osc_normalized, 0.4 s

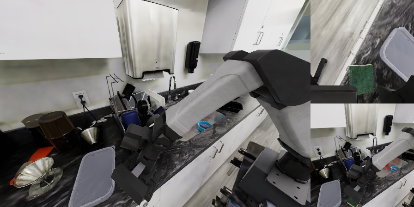R 285 407 197, 1 47 -88, 86 44 25, 74. Camera 84 463 620, 75 -47 -47, -53 -84 -1

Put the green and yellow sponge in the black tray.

[0.006, -0.003, -0.037, 0.000, 0.000, 0.000, -1.00]
